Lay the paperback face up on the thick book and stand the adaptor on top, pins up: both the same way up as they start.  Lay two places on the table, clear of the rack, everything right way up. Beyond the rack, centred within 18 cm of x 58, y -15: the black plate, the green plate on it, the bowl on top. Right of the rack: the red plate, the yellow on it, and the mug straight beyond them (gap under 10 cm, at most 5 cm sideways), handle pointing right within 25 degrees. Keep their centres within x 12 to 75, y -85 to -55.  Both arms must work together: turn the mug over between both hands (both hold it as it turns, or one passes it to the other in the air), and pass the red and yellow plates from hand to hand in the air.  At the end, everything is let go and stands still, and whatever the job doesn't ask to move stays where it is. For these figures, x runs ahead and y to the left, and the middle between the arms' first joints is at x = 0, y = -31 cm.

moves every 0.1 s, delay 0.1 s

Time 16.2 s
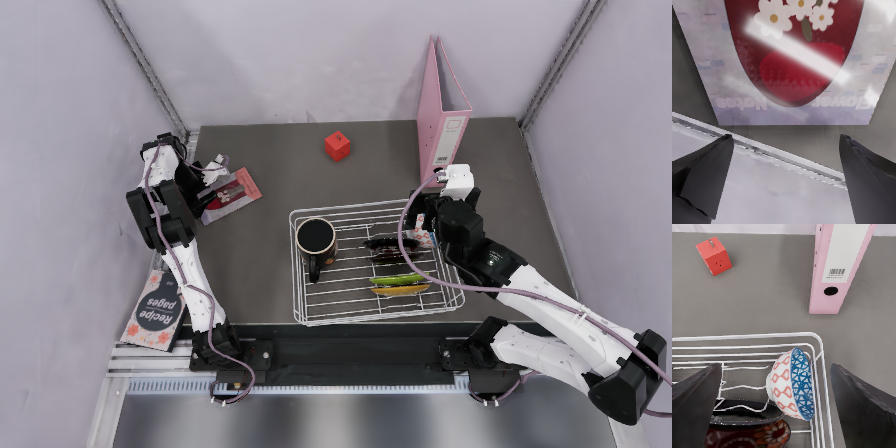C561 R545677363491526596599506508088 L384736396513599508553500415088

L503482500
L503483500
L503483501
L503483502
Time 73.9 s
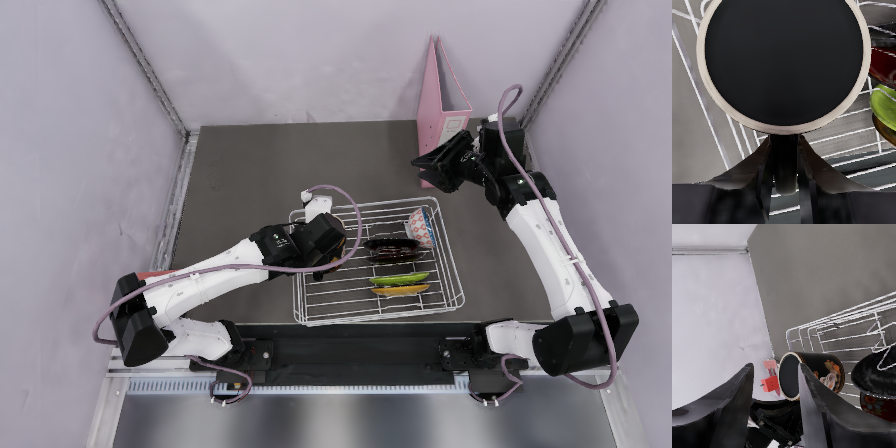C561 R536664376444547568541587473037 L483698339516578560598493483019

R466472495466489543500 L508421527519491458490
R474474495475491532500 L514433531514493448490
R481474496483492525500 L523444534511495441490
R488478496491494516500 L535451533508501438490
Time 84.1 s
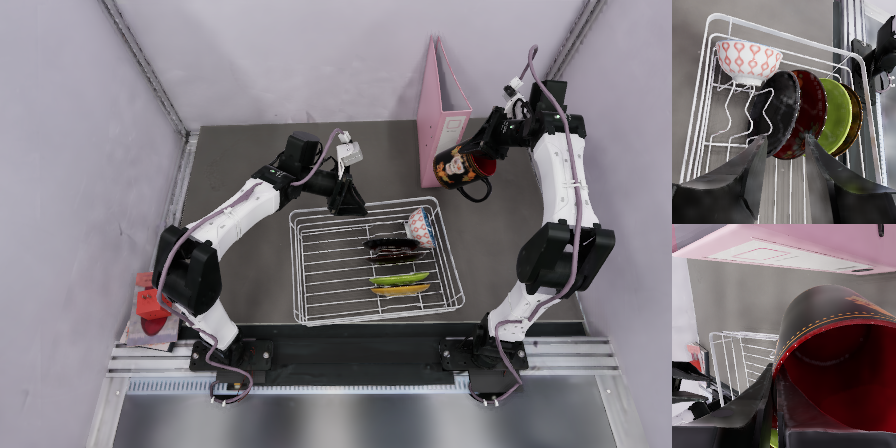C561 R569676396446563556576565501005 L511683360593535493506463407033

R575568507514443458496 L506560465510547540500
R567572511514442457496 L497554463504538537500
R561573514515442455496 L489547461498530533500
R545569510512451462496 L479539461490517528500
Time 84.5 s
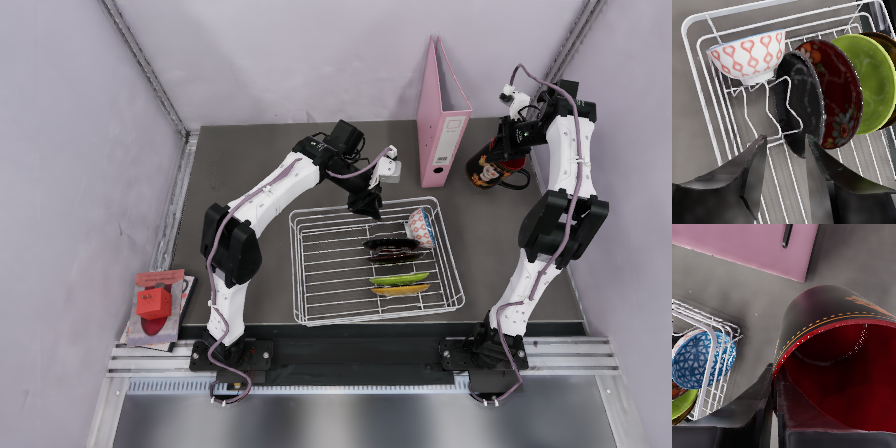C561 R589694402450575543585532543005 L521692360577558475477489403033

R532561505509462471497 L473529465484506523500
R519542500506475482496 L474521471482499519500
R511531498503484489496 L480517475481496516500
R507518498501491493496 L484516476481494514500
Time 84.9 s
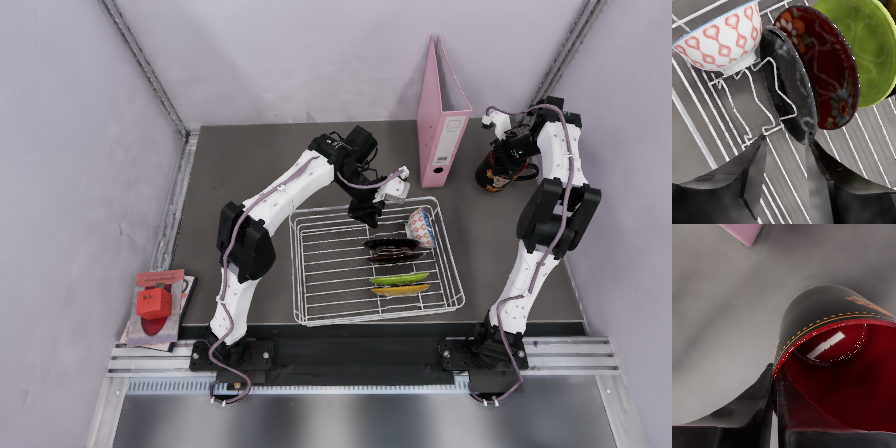C561 R598711405457583535571507571005 L519696357566568469464493407033

R505510498500494495496 L485516477480494514500
R504506496499495497496 L487514478481493513500
R503506494498496498496 L488512480483494512500
R502506492497496498496 L490506482486494509500
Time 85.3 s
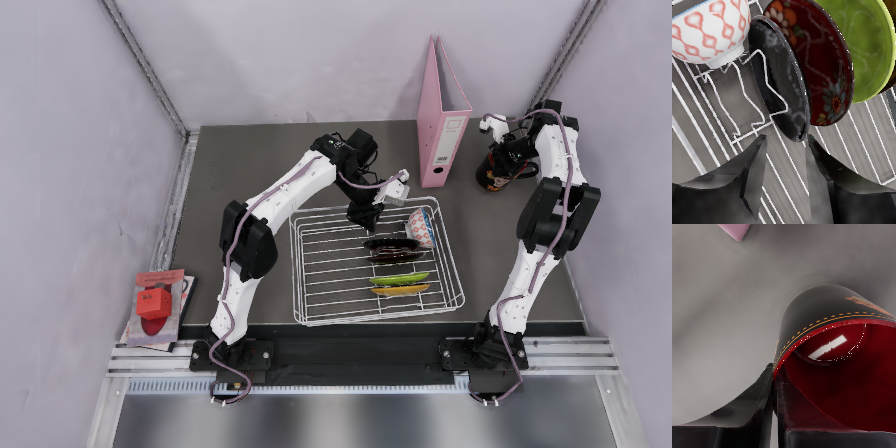C561 R599713406459584536568502573005 L517699355563570466466485407033

R501506492497496498496 L492500486490496506500
R501506492496497499496 L495498490493497504500
R501506492496498499496 L497497493496499502500
R500505492496499500496 L500498496
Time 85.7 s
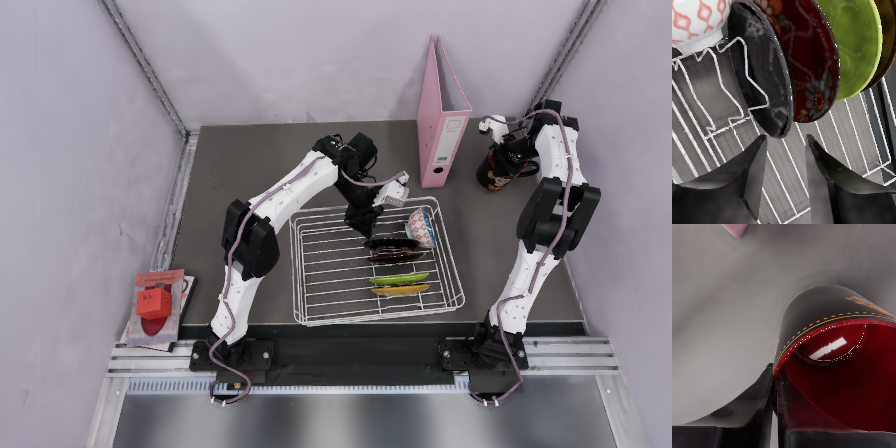C561 R599713406459584535566500575005 L515701352559571462471474408033

R500504494497500500496 L502497499
R500502496 L503497500
R500500498 L503497501
L503498501
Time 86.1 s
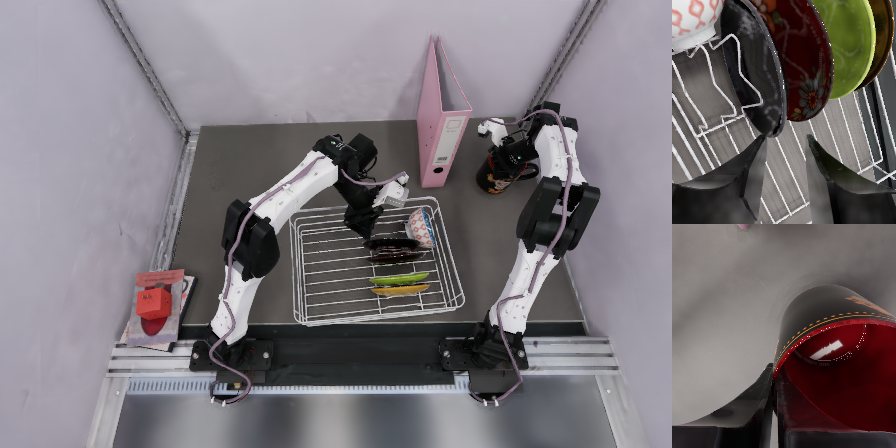C561 R599715405459585533565502576005 L515701351559571461472472408033

L502498501
L502499501
L502499501
hold
R500505501497500500496 L505504497499500498493
R500511501495499500496 L508509494498500499493
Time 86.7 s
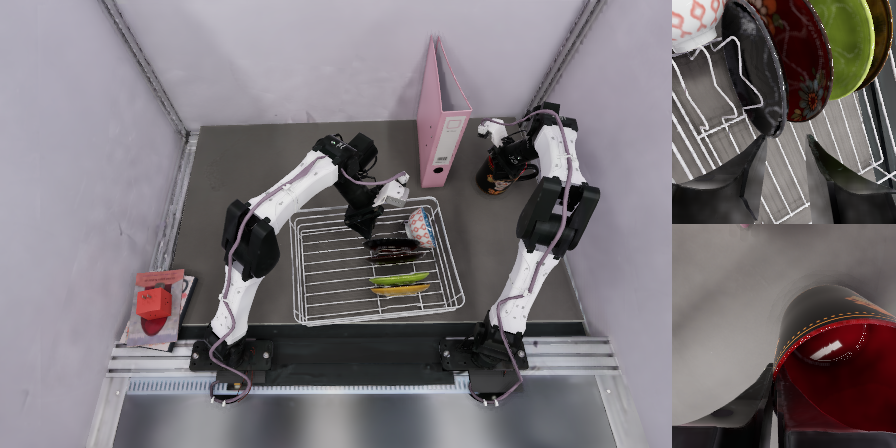C561 R599715404459585532565503576005 L515700351559571461472473408032

R499516501493498500496 L512514491497500499494
R499518503494497500496 L513518489497500500500
R499512503496497499496 L512520489497499501500
R500509503 L511520491497498501500
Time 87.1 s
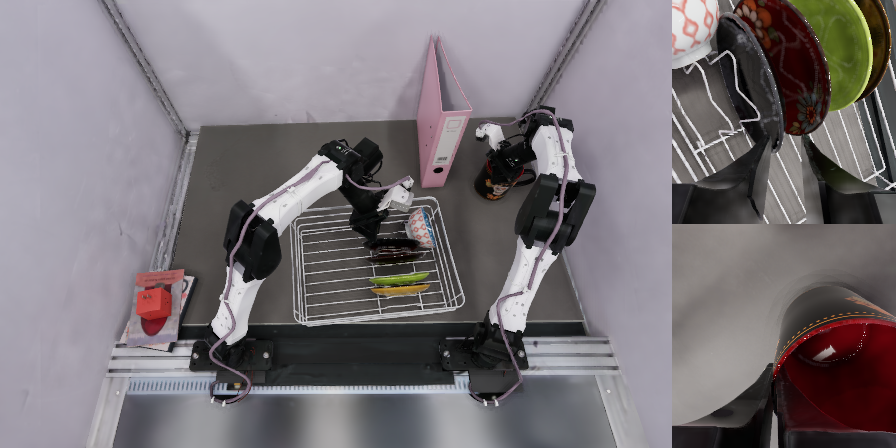C561 R599720404458587527565508576005 L518702349559569459470472409026

R499509501 L509518494498498501500
R500509501 L508515496
R500509501 L505511498
R500509501 L502509498
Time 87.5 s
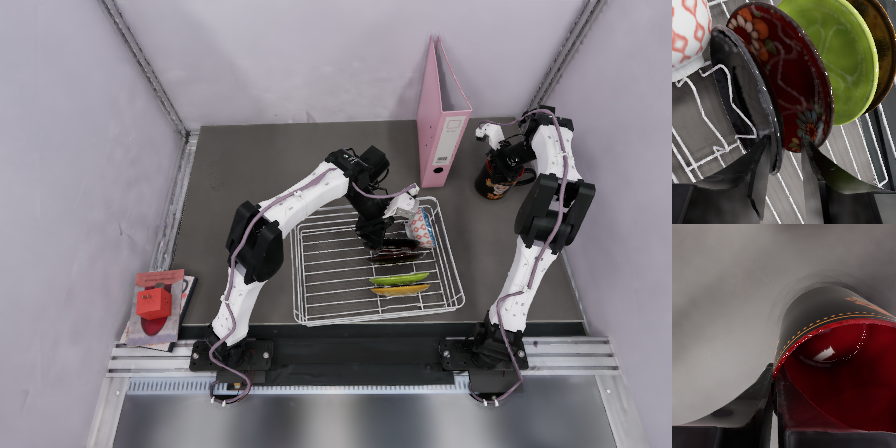C561 R600720404459587527564507576005 L521706347560569459470472409026

R500509501 L500508499
R500509501 L498508499498498502500
R500508501 L498508498498498502500
R499508500 L498508498498499502500
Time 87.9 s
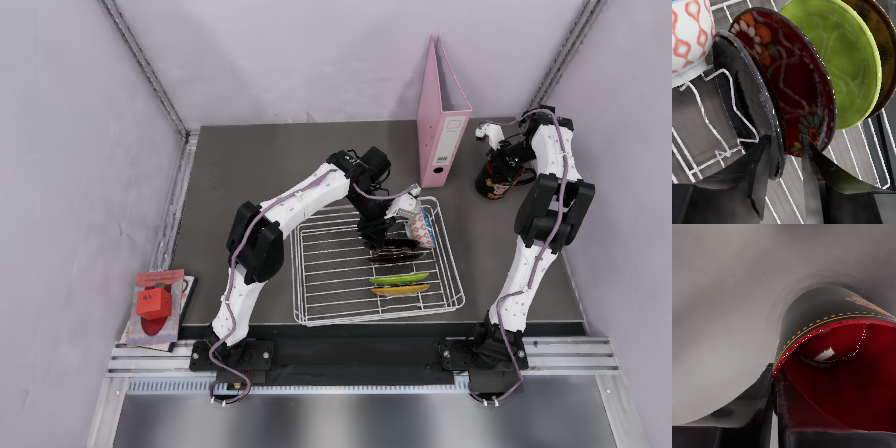C561 R600720405459587527564507576005 L522706347560569459470472409026

R499508499 L498507498
R499507498 L499503500
R499507498 L499503500
R499506498 L499502500
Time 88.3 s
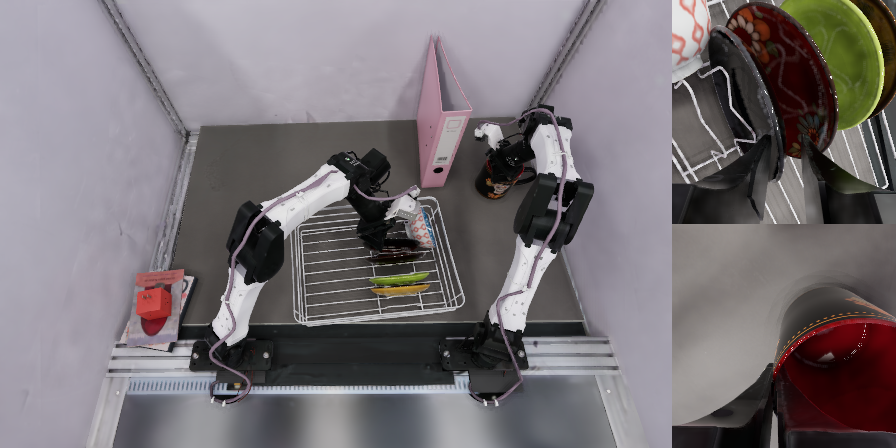C561 R600720405459588526564507577005 L522708346560569459471470409026

R499506498 L499502500
R499506498
R499506498
R499506498
R499506498
R499506498
R499506498
R499506498
R499506498499501501526 L500501500500500500475
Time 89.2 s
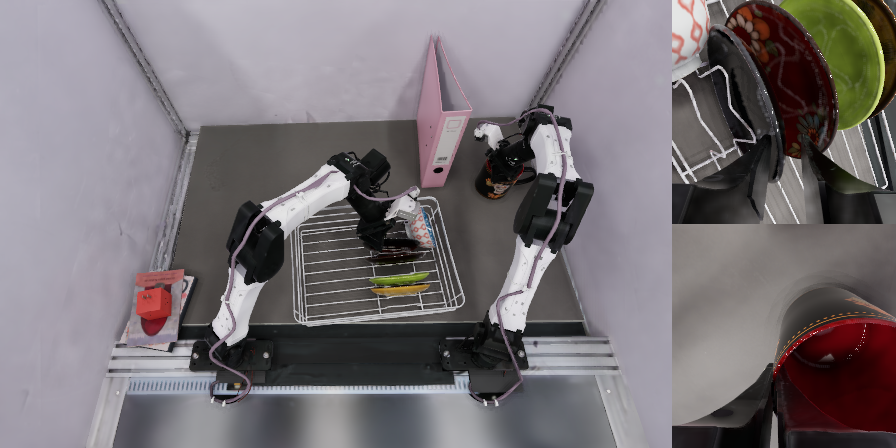C561 R600720405459588526563507577005 L522708346560569458471470409026

R499506498499500501526 L500501500500500500475
R501497496498501501524 L500501500500500500484
R501481493 L499500500500500500495
R503455491 L499497499500499500495
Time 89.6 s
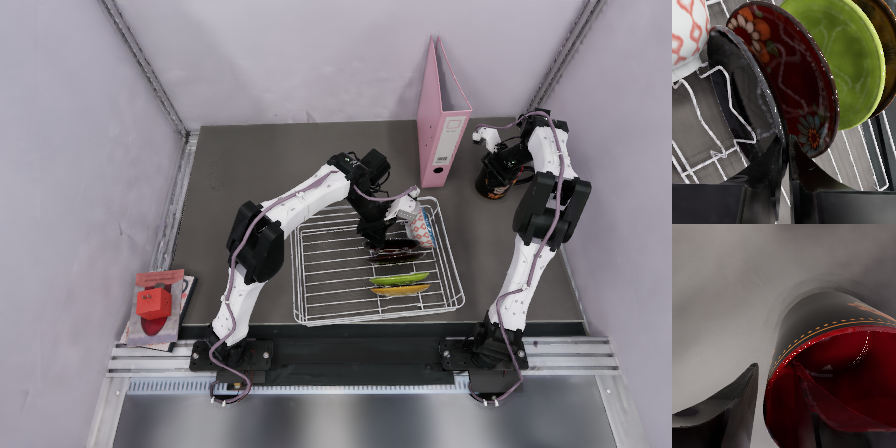C561 R600724405459588524563508578030 L522708346560569459471470409006

R504437489500502501500 L499493498500500500495
R500433474497514510500 L499488497
R495439455492526519500 L499483495
R487451438487538529500 L499478495
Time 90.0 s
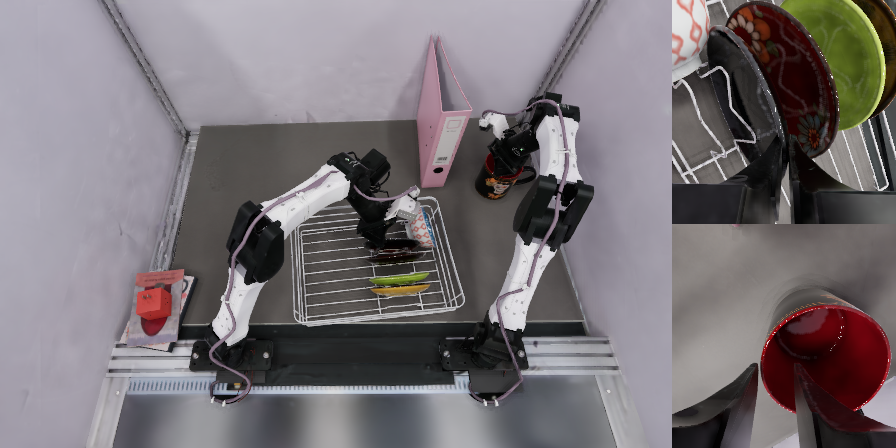C561 R601712406459587528565506576030 L522708346560569459471470409006

R480446433488547534500 L500473494
R474440436491551537500 L500468492
R472441444494554537500 L501466492
R474444452496554537500 L501465491
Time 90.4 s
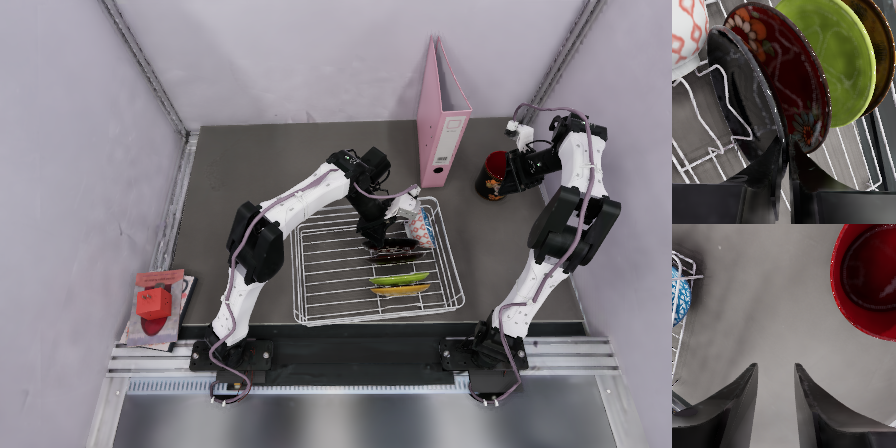C561 R599706385449579533584537541030 L521705346559569458472469409006

R475449455496554538500 L501464491
R476451456496554539500 L501463491
R477452456497553539500 L501461490
R479452457497552539500 L501461490502500497495
